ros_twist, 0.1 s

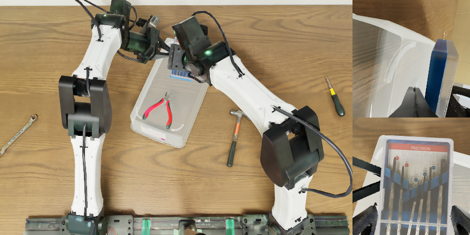R 465 4 141, 51 18 -84, -3 -97 -23, 69. L 503 46 113, 1 -88 -48, -1 -48 88, 0. Camera 26 35 898, 32 -1 -95, -1 -100 0

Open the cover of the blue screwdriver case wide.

right_twist: {linear: {x: -0.008, y: -0.022, z: 0.015}, angular: {x: 0.68, y: -0.07, z: -0.01}}
right_gripper: {position: 0.065}
left_twist: {linear: {x: 0.010, y: 0.028, z: 0.004}, angular: {x: 0.00, y: -0.07, z: 0.01}}
left_gripper: {position: 0.000}
